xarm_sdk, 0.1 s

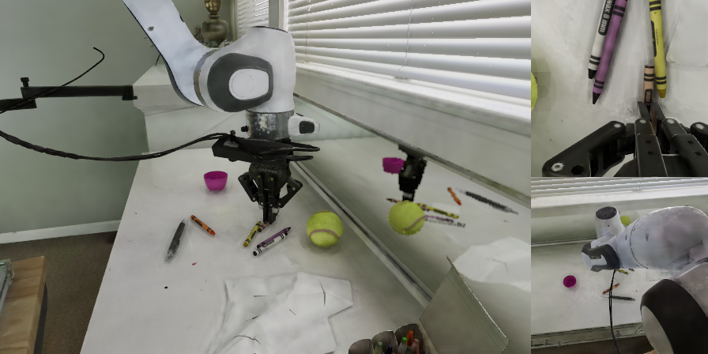R 561 70 13, 0 0 -100, -61 79 0, 8. Camera 286 -483 344, 40 84 -37, 90 -43 0
arm.set_servo_cartesian([560.5, 69.7, 13.2, -179.9, 0.2, -142.3])
arm.set_gripper_position(73)

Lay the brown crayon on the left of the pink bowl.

arm.set_servo_cartesian([560.2, 69.5, 25.5, -179.9, 0.1, -142.2])
arm.set_gripper_position(0)
